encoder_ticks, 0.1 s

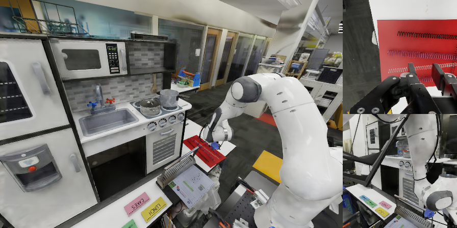R joints -18 47 -9 -122 10 179 60, 500 -297 153, 13 -17 -98, 99 -7 14, 30. Camera 79 524 907, 66 -58 -48, -63 -77 6
1844,2581,1944,659,2164,4080,2725,30

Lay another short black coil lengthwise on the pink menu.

1825,2644,1938,789,2144,4005,2702,30
